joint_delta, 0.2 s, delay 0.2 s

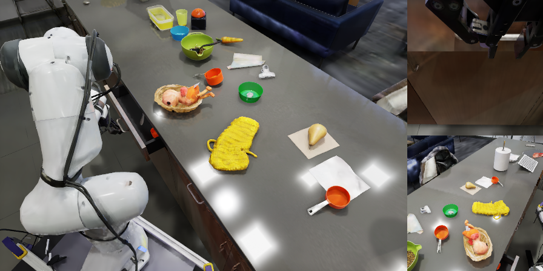R joints 41 40 10 -116 -63 146 133, 397 415 -112, 36 -19 -91, -47 -88 0, 30. Camera -54 -322 781, 55 30 -78, 48 -87 0

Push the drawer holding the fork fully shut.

R440535472562500524402499
